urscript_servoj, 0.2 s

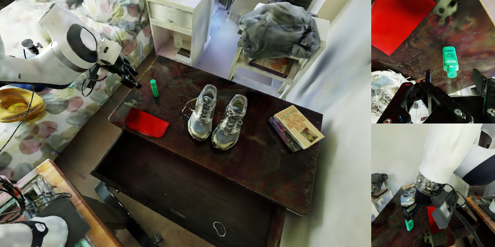R joints 3 17 19 -120 -50 143 90, 618 179 143, 39 -26 -88, 51 86 -3, 71. Camera 378 -298 709, 35 30 -89, 66 -75 1
servoj([0.0559, 0.3008, 0.3255, -2.0858, -0.8658, 2.4930, 1.5642])
rq_move(52)

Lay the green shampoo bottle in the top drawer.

servoj([0.1079, 0.3436, 0.3041, -2.0420, -0.9449, 2.4660, 1.6869])
